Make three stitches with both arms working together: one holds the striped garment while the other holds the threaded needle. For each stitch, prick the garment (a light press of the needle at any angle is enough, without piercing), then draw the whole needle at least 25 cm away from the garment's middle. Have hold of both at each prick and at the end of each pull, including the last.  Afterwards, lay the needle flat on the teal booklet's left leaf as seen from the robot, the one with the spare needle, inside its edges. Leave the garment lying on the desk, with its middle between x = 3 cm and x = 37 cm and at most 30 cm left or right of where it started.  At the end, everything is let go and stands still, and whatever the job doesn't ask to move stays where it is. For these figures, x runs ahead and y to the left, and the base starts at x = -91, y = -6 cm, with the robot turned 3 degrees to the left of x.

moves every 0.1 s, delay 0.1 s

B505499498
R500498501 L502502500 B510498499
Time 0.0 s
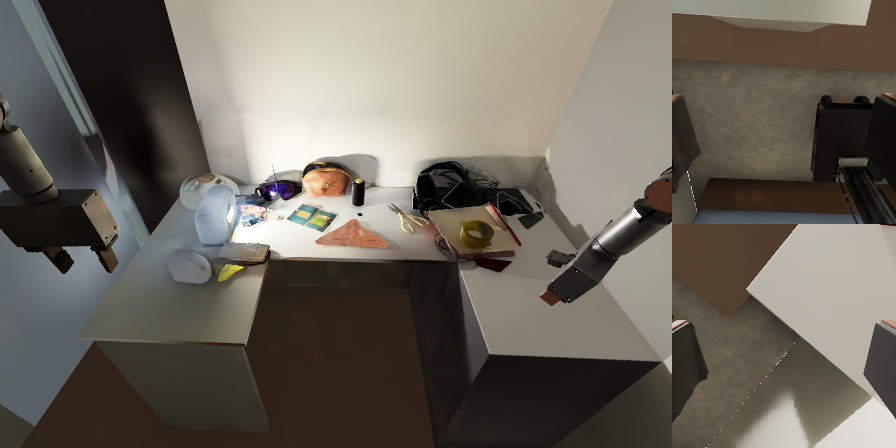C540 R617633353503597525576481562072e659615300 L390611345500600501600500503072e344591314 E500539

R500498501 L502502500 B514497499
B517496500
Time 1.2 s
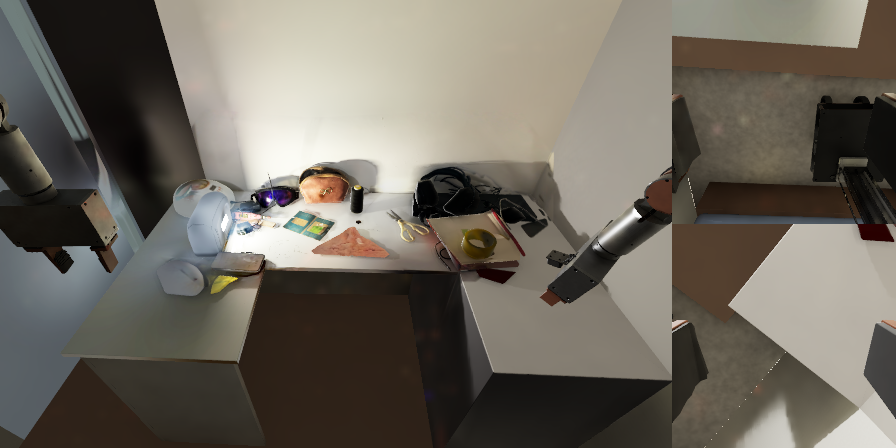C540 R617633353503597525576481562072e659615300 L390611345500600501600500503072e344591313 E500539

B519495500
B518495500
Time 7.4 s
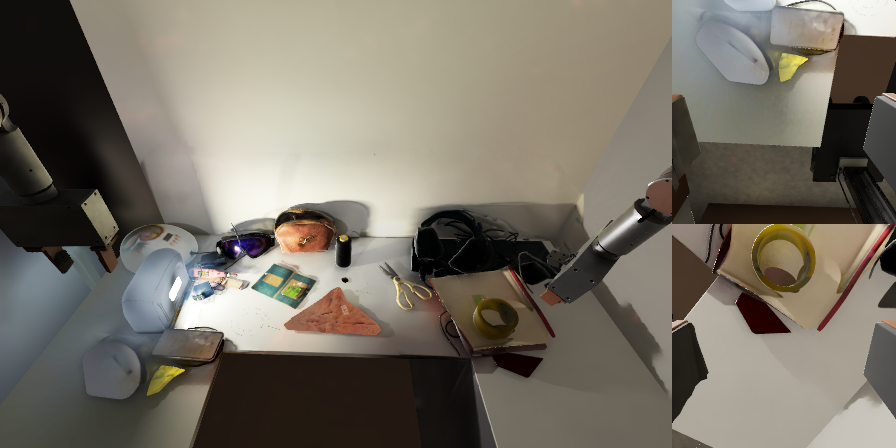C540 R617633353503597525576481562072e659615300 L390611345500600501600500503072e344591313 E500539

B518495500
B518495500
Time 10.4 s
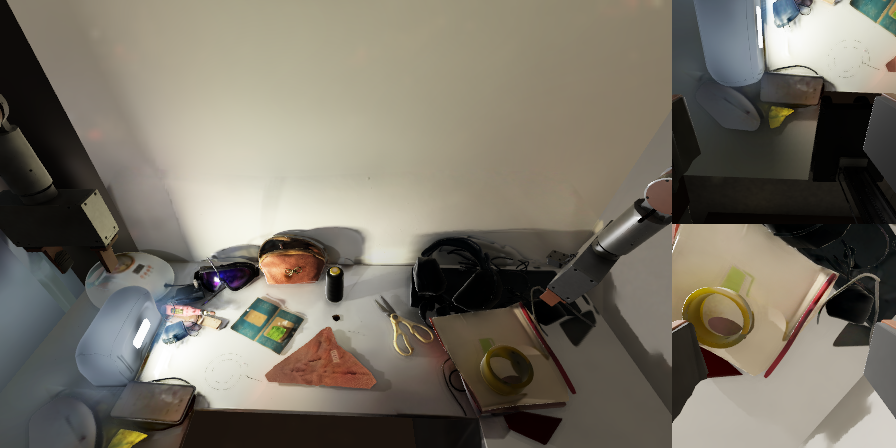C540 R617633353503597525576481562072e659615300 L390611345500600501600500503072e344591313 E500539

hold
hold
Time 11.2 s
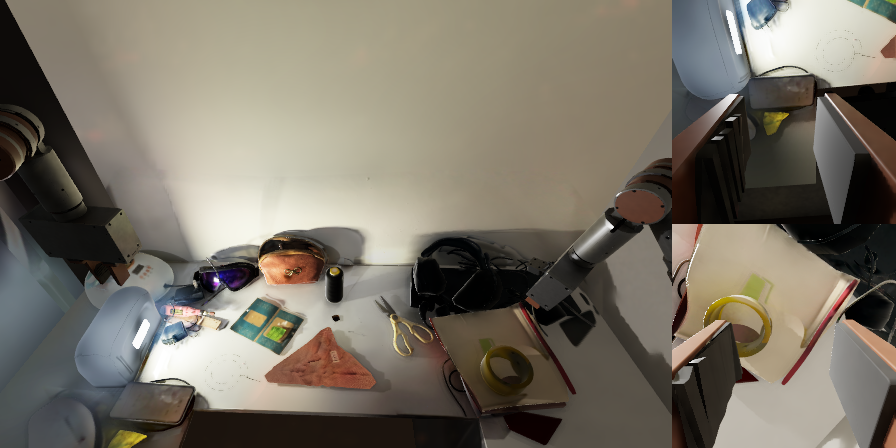C540 R603639351503597523577483561040e651617304 L402622344501600501598500479027e346593314 E500539

R444523492496500501500e464509512 L537541493499529501500
R444525491496500501500e466506511 L533538493499529500500e514513503
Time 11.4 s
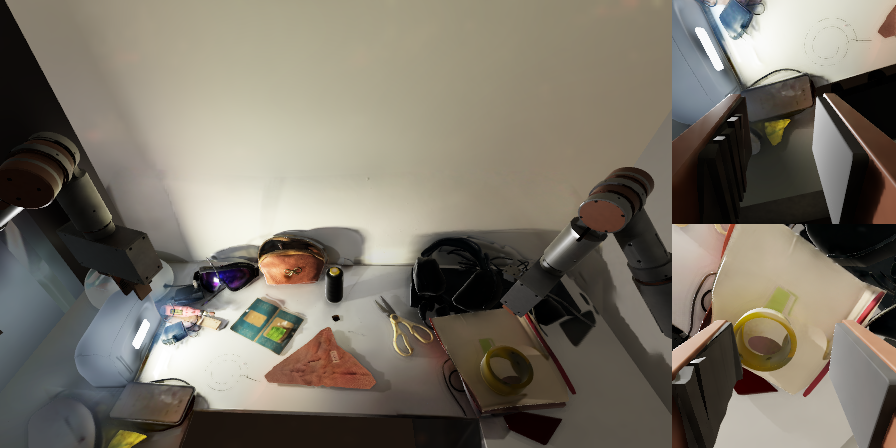C540 R591644349502598520578486561040e643619306 L410631343500600501591500458026e350597315 E500539

R446525491496500501500 L530536494499528500500e511510502
R445527490495500501500 L527537495500528501500
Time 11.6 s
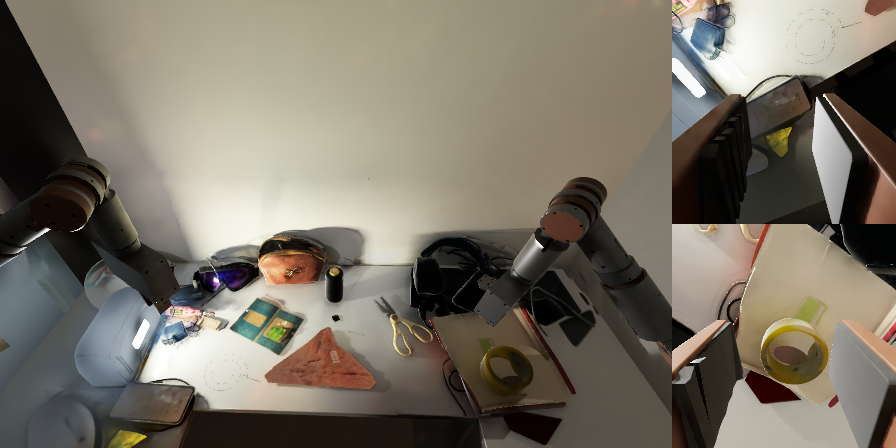C540 R580650347503599517578488561040e635622307 L417639342500600501579500439026e353600316 E500539

R446529491495500501500 L527537495500529500500
R448530491495500501500e462509501 L525536494499529500500
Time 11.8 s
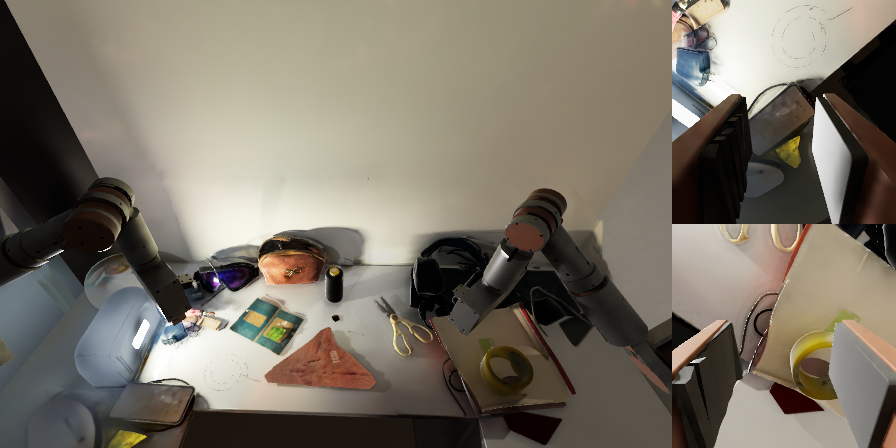C540 R568656345502599513578490561040e626625308 L423647342501600501564500423026e356603316 E500539

R449531490495501501500e463507499 L524537495500528501500
R449532490495501501500 L524538495500528501500
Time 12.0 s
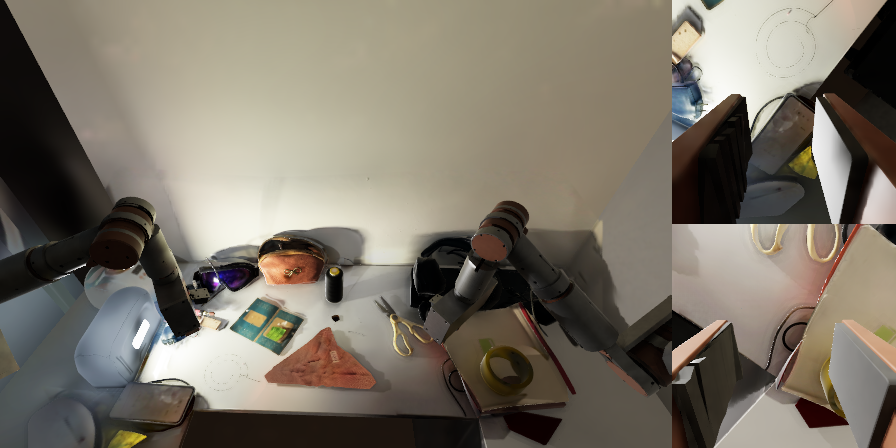C540 R557663344501600510579493561040e618627307 L428655341500600501545501411026e360606316 E500539

R451534491495500501500 L524540495499529500500e521526492
R451536491495500500500 L524543495500529500500e524531488
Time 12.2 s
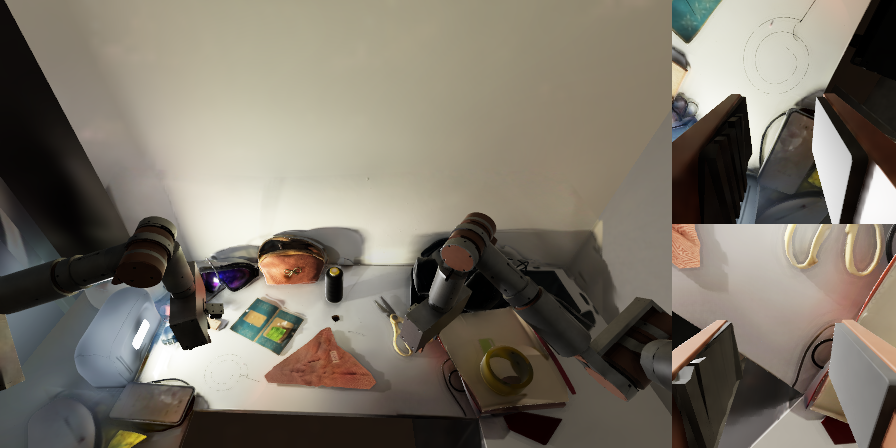C540 R546670343500600507579496561040e609628306 L433663341500600501523501403026e364611314 E500539

R455537491495500500500 L525548493500527500500
R456537491496500501500 L524551494499527501500
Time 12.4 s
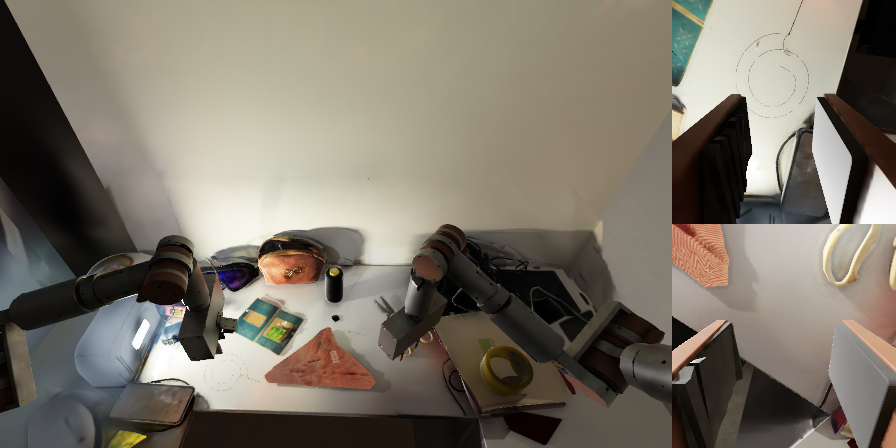C540 R536678341500600503580498560040e601630304 L439674340501600501502501400026e368616313 E500539

R464534492497501501500 L520546496499522501500e522525486
R472529492 L516540496500517500500e520529481
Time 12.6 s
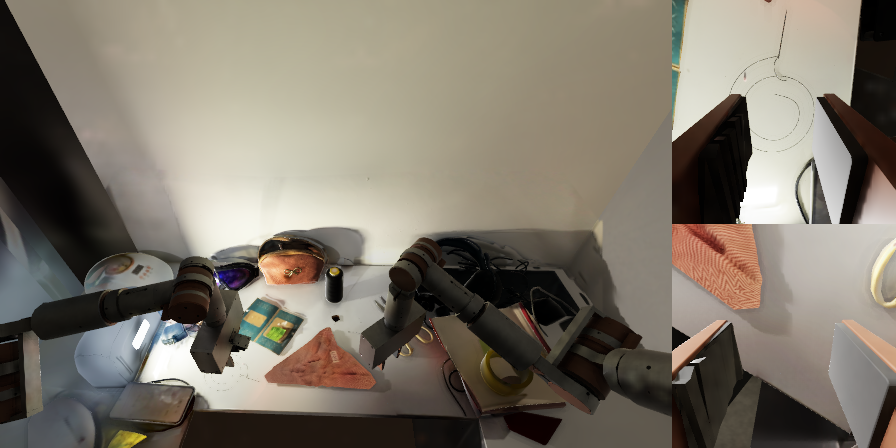C540 R528685340499600501580500560040e595631302 L444684339499600501483501401026e372621310 E500539

R482520495 L512529495499510499500
R491513497498500499500 L505519497499505500500
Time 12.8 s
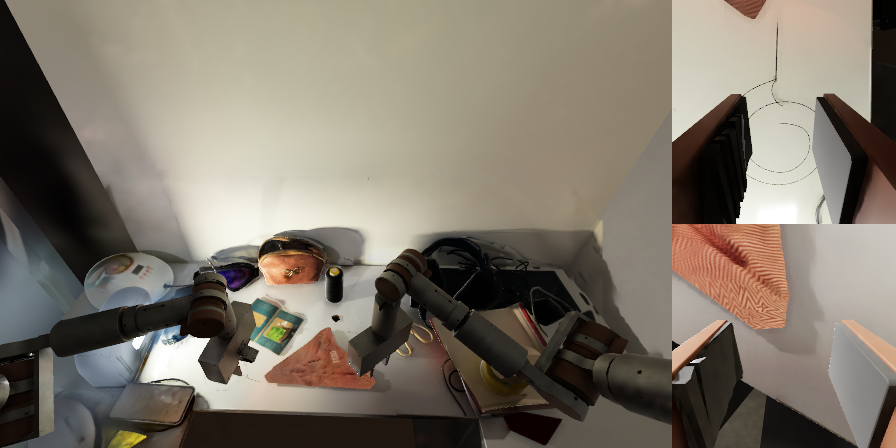C540 R524691338500600501581500559040e591631301 L446692338500600499475499403026e375625308 E500539

R496506498 L502508499e507511491
R498501499 Le505509492
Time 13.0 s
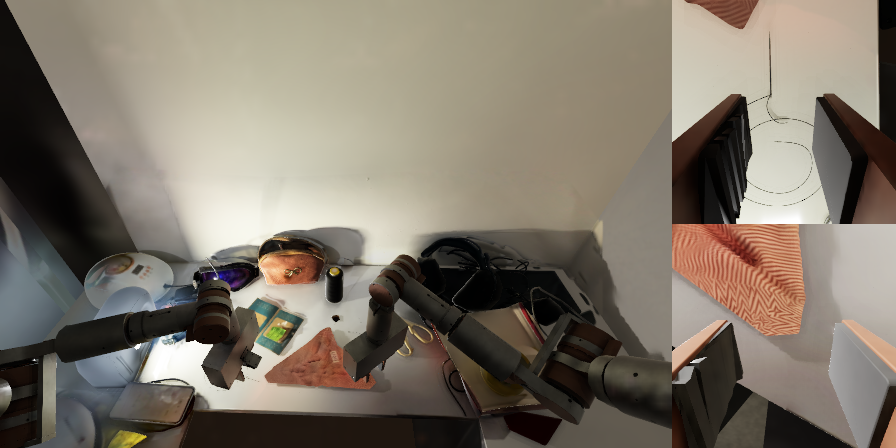C540 R524693337501600498581500559040e589631300 L446693339500600500473500404026e377627306 E500539

L502500499
hold
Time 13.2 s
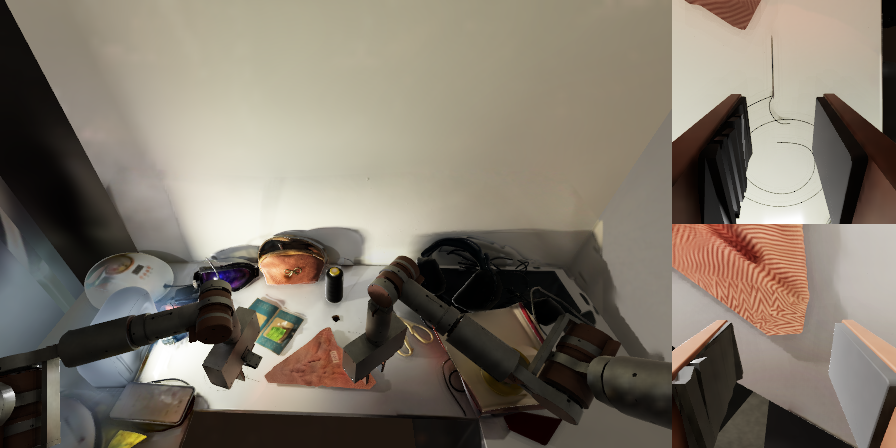C540 R523693337501600499581500559040e589631300 L447693338500600500473500404026e377628305 E500539

hold
R501502501 L500502500
R501504502 L501505501
